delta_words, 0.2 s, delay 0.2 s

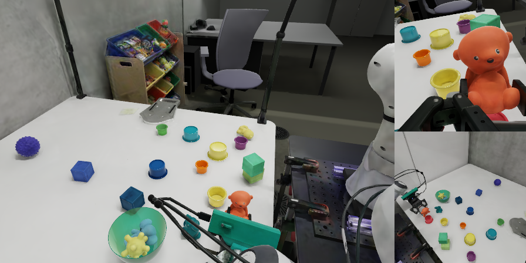R 109 543 419, 19 29 94, 95 19 -25, 53. Camera 659, 0 55 83, 100 0 0

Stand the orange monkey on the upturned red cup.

R right 5 down 33 near 4 tipaway 2 cw 2 tipright 6 close 41
